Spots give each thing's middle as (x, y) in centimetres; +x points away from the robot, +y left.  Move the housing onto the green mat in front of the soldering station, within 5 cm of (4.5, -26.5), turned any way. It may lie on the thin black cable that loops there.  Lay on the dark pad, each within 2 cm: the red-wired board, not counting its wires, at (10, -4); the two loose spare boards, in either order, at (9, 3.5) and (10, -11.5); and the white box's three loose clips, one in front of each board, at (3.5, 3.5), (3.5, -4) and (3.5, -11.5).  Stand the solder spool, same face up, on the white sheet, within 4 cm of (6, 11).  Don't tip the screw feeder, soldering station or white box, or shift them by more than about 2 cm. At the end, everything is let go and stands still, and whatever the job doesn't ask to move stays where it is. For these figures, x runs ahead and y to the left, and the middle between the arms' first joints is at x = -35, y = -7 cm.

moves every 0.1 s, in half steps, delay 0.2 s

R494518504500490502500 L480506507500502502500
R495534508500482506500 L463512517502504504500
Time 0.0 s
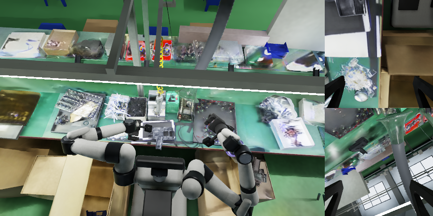C559 R571724365505560579419456539089e595754267 L460801378501600499493499400089e401714328

R485574515499464508500 L420526532503508510500
R477600518499452510500e482550503 L392538538501512512500
R467622520495442512480e491552521 L369548544501516516481
R460612525499436514480 L363550546503518518481e497494488
R454610527495434512490 L367552548503518516490
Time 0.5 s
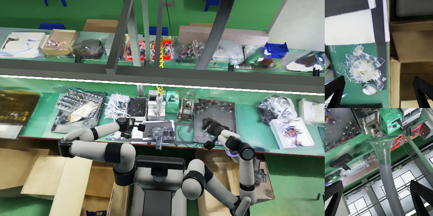C559 R566742368477562575414451514085e593759268 L445807384495600501484500401085e400712325

R452608528491434511500 L373554549505518516500
R446590528488440507500 L401550545505512510500
R444578530484444507500 L418550534502506506500
R442560530480452501500e527472602 L456544525
R442550530478458498500e529450600 L475538516
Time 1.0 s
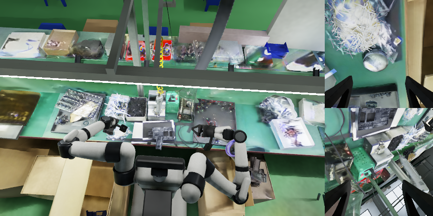C559 R550774374433565537426441469068e597764288 L411821395483598503470498404069e399715325

R448534526477468490500 L495522510
R452524528477478490500 L503506510
R452516530479486483500 L503498510
R452512534480490477500e497402594 L503496510
R442504528480496473500e483388595 L503496510
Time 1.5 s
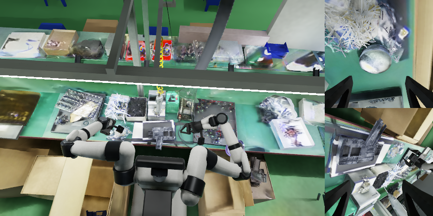C559 R534786377431573498433436463068e600751312 L408826396483598503470497405069e400719327

R438498531480502467500 L503498510
R418504524481512457500 L503498508
R407510523486522449500 L502500504
R408526509500530446500
R418544502510536445500
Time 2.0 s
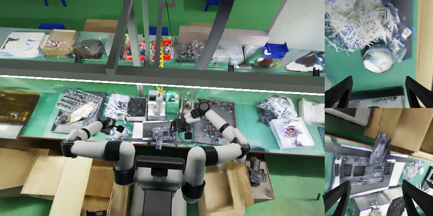C559 R519792378454587481415451479068e594730331 L408826397483598504470498405069e400719327

R434566481517534455500e477530520
R448578480525534460500e479558514
R460578479526528470500
R468574474522522478500
R479552489521516486500
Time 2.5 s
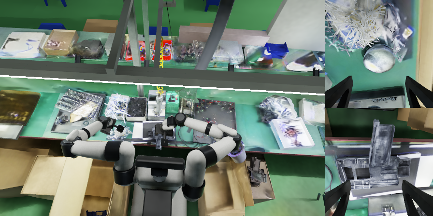C559 R503806377491600504400491504068e586729339 L409825397483598504470499405069e400719327

R485538493515512491500
R492520497508508495500
R496508498
R500502504
R500502504
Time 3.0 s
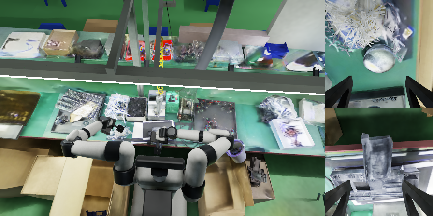C559 R499816374502599517401500513068e582737340 L409826397483598504470499405069e400719327

R500502504
R500504502
hold
hold
hold
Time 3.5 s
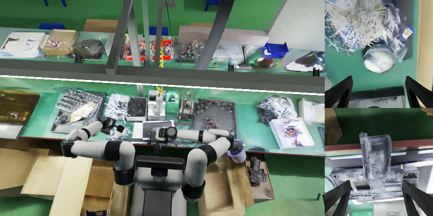C559 R499816374502598517401500514068e581738341 L408826397483598504470499405069e400720328

hold
R500522504 L498518500
R500542506 L498536500
R500560504 L498548496
R496562502 L500550496
R494544502 L500536502
R494528498 L500524500
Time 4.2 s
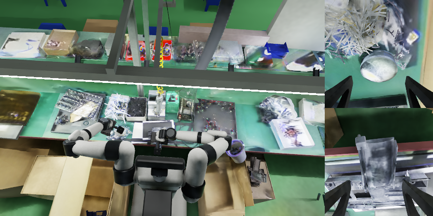C559 R500824376504598518401501515068e580742341 L407832397482598504470499405069e400723329

R494512498500496502465e498516496 L502510500502500498470
R494506494500496502465e500512496 L502504500502500498470
R498502494498496500478 L500500498500500498482
R498500498498498500486 L500498500498500500488
R500500498498498500486 L500498500500500500488
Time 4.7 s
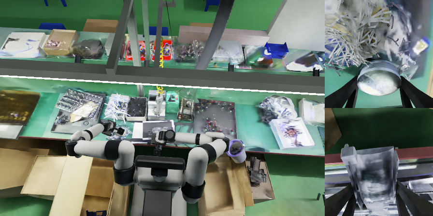C559 R499830376503598518401500516049e578746341 L407837398483598505470500405052e401726330

R498500498498496500486 L500498500500500500488
R500500498
hold
hold
hold
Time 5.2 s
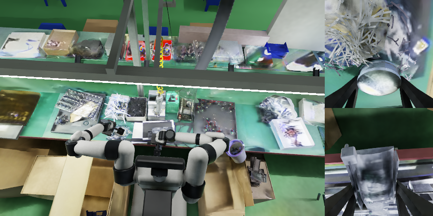C559 R499830376503598518401501514049e579745340 L407837398483598505470500405052e401726330

R506480498 L502484500
R512462493 L504466500
R542448493502482500490 L520440501500504500490
R582450496502468498490 L530424502500508500490
R606466500504450498490 L566442503500518500490
R604480500504436500490e551436454 L593464505500526500490
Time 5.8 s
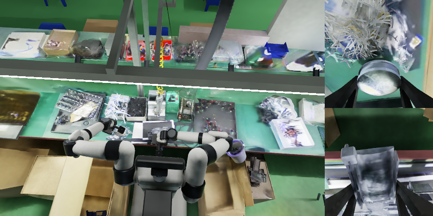C559 R505822372500599516400500500049e584738338 L412827398484599506466500406052e401722329

R599488505504428500490e537458461 L617488504500536500490
R593494507502430500490 L637500508500542500490
R589500506500430498490 L639506512500540500490
R590496518502430498490 L637508514500538500490
R594496527504430498490 L613524510500524500490
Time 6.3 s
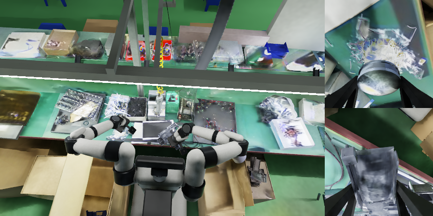C559 R525820372489598514416499446048e593726330 L435823400485598509444500417052e403721332

R600500529502430498490e486428501 L593538505498512498490
R600516527500450498490 L550546502
R597514543504466498490 L524550496
R548514559512480503490 L510538499
R519526537508490503490 L502526500
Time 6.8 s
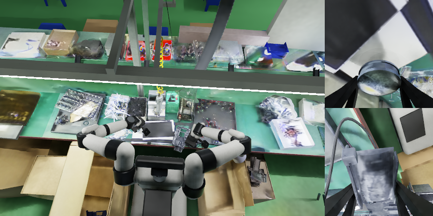C559 R552824374486599504453497412048e591715329 L458830402488599511432500427052e410731341

R498532506502494504490 L504512500502500500515
R496532494 L502504502502500500515
R494516498500496502518e479496518 L500502502502500502512
R494504504502498504518e477486518
R491494509504498504515 L504482496
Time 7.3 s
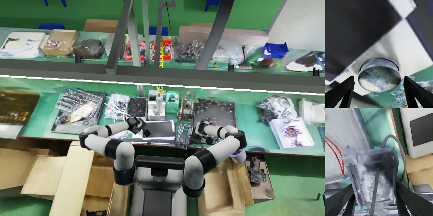C559 R558830380486599506458500409050e586714334 L458834402487599511432499426065e411734342

R491492517506498502500 L505464492500504500500
R493496511 L513436511504528504500
R494498506e479484514 L502422534509548507500
R496498504e473480516 L502422560513562509464
R498496504 L504428578515566509464
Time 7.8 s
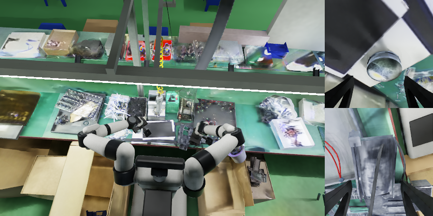C559 R557830380484599506458499409065e583712336 L461824404488598515420500440065e411729343

R495494508 L498438588517564507477
R502498504 L508442582516564503500
R506502498 L513462573512554501500
Re483490509 L509478572510542501500
Re483490509 L512502551504522500500
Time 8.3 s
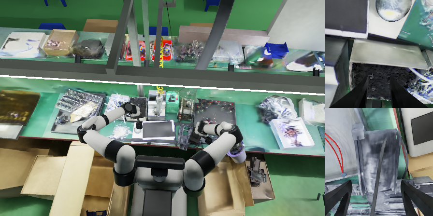C559 R557830381485599507460501409065e581710338 L461811422497595531400499492028e414723346

R500498504 L510518531500508500500
R496496506 L509516513
L506510502
hold
hold
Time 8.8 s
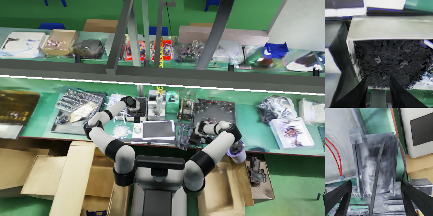C559 R557830380485599507459500409065e579709339 L462812430500594533400499502028e419725351

R504502498
R502502496
hold
hold
hold
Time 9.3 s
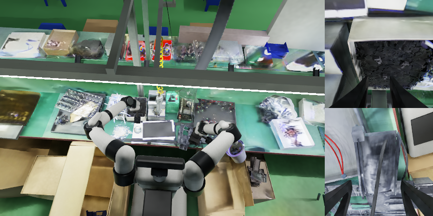C559 R557830380485599507459500409065e579709339 L462812430500594533400499502028e419725351

hold
R500506500
R500512500
R500510500500500500469
R500508496498500500469
R500504500500500500481
R500504500500500500485
R500504500500500500485
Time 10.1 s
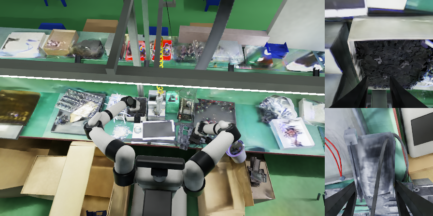C559 R557831380485599507459500409049e578710339 L462812430500594534400499502028e419725351

R500504500500500500485
R498500504
R497498508
R495498510
R491498515
R491502517
R489504519
R491504517502500500517
R489502517504500500517
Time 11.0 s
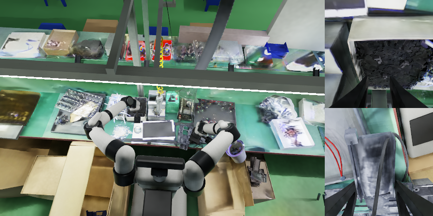C559 R557831380485599505460499408049e578710340 L462812430500594534400499502028e419725351

R491502517504500500513
hold
hold
hold
hold
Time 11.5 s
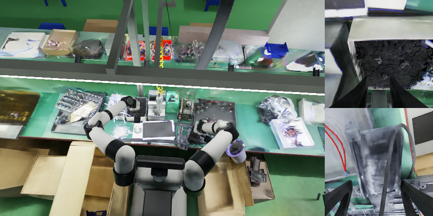C559 R556831383484598507460500408064e577710340 L462812430500594534400499502028e419725351

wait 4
R504478500 L500514506
R508458497 L499530512
R524430494500512500500 L501542512
R549418490498526498500 L505546510
R577438486498552496495 L507532510
R589464486498570496495 L506522506
R583486482498576496493e550500444 L504510502
